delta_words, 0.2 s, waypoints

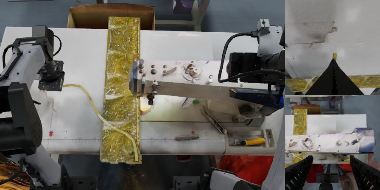R 290 523 298, 1 88 47, 100 -1 -2, 93. L -263 778 361, -3 100 4, 1 -4 100, 0. Camera 845, 4 92 39, 100 -4 0

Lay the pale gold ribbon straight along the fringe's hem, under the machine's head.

R right 0 tipaway 0 open 1 L right 12 down 8 away 12 tipnear 2 cw 14 close 1
